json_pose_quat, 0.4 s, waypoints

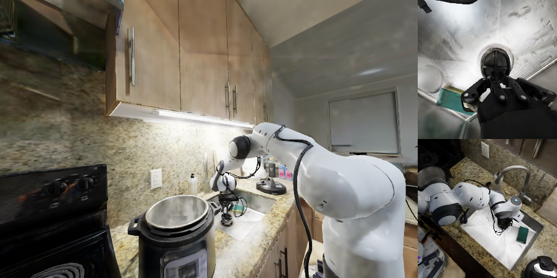R 611 -334 28, -1 0 -100, 69 73 0, 14. Camera 33 418 582, 70 -72 2, -72 -70 -3
{"arm": {"position": [0.611, -0.334, 0.028], "rotation": [0.005, -0.370, -0.929, 0.000], "gripper": 0.014}}

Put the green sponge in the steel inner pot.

{"arm": {"position": [0.611, -0.335, 0.061], "rotation": [0.004, -0.368, -0.930, 0.002]}}
